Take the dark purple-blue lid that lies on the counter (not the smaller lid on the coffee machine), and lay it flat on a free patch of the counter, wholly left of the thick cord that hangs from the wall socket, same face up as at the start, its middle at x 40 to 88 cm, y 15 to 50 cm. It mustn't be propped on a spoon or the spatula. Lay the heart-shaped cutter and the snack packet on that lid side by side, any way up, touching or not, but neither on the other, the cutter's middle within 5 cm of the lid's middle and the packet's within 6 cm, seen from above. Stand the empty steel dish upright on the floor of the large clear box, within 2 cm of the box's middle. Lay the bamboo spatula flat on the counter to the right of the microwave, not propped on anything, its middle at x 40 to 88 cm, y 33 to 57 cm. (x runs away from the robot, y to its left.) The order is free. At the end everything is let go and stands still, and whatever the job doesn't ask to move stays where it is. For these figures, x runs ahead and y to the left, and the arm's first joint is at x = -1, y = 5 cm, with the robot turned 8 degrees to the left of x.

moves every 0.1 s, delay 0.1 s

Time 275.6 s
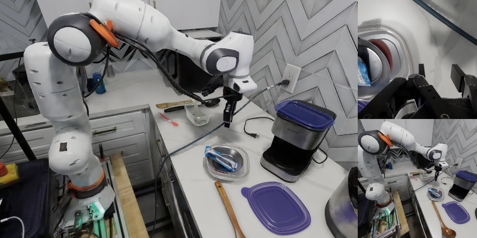C536 R552617402501600498545501589040e439523371

R497500455503513500500
R498501456503513500500
R498502456503512500500
R499502456503512500500
R500503457503512500500
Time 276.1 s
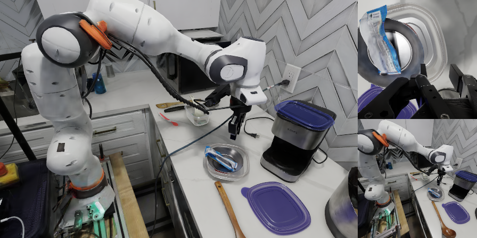C536 R555618382500600498557502582036e439523368

R501504457503511500500
R502507457503511499500
R503509458503511499500
R505512458504510500500
R506514458504510500500
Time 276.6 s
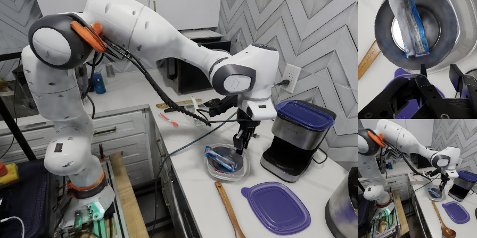C536 R556620366501600497566502575036e440523365

R507515458503510500500
R509516458503510500500
R509516459503509500500
R511516459503509500500
R512516458502509500500
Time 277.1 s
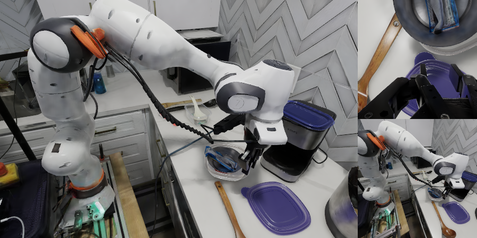C536 R558625348500600498574501567036e444525363

R513517458502509500500
R514517458502509500500
R514517459502509500500
R512512471502507499500
R512511475502506499500
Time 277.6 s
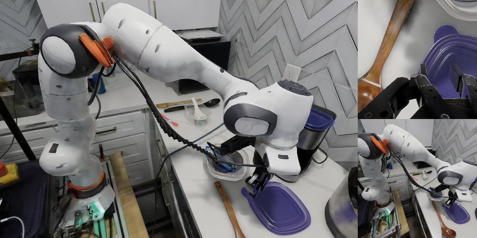C536 R561633331499600498581502559036e451528360

R511509479502506499500
R510508479502506499500
R509507481502505499500
R509506483502504499500
R508505486502504499500
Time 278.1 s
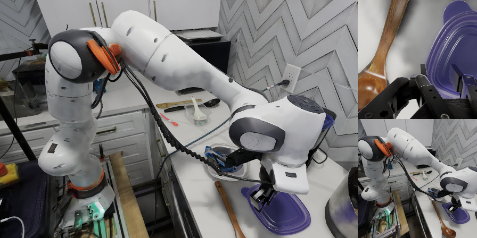C536 R562636324500600498584501555036e455530359

R508504489502504499500
R507503490502503499500
R507503491502503499500
R506503490502503499500
R506503490502503499500
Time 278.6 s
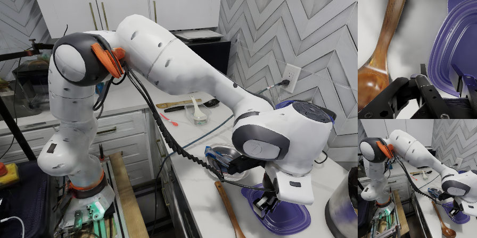C536 R564638320499600498585501552036e457532358

R506502493502503499500
R505500496502502499500
R505499498
R505498499
R504498499
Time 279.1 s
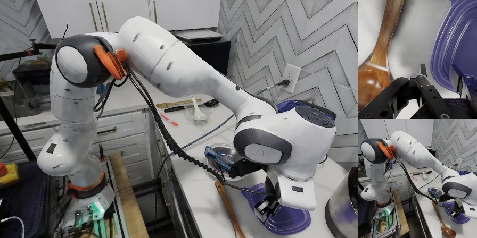C536 R564639318499600498586501551036e458532358

R504499499
R503499499
hold
hold
hold
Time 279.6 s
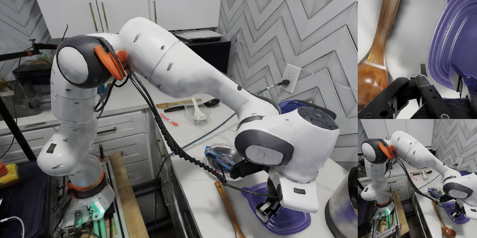C536 R565638317501600500586500550037e459533358

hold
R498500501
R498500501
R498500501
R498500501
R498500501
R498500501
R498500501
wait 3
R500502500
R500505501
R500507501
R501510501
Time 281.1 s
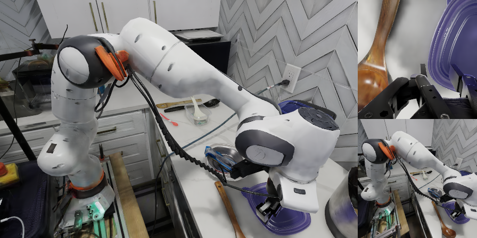C536 R565639318500600500586500550037e459533358

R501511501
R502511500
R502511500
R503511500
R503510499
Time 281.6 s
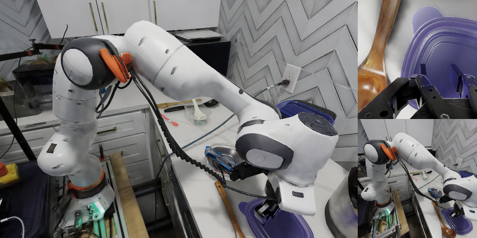C536 R564642318498600500587501550037e460534358

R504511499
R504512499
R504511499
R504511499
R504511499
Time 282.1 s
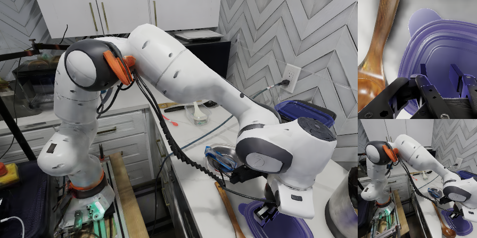C536 R564645318498600500586502550037e462535358

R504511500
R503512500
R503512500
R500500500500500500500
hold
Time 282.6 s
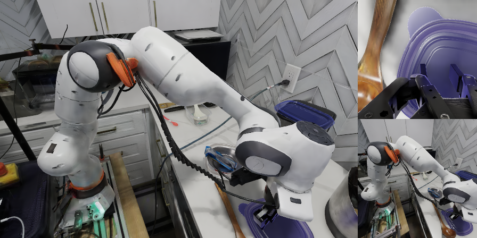C536 R565647318498600500587502550037e463535358

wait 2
R500488500
R500475500500499500500
R500474503500491499500
R498476505500484499500
R495484506500478499500
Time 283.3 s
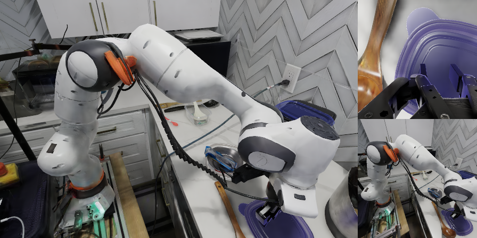C536 R566643319498600501584501554037e462535358

R494490508500475499500
R493494509499473498500
R492496509499472498500
R491496509499472498500
R492495508499472497500
